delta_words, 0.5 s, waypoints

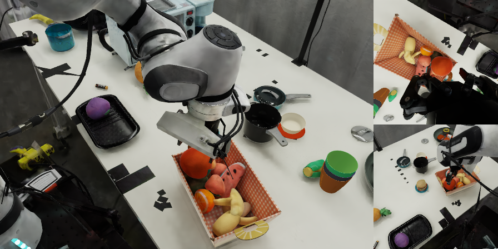R 21 613 504, -11 99 8, -85 -14 51, 87. Camera 770, 0 71 70, 100 0 0

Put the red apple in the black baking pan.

R down 58 away 7 tipaway 2 ccw 2 tipleft 3
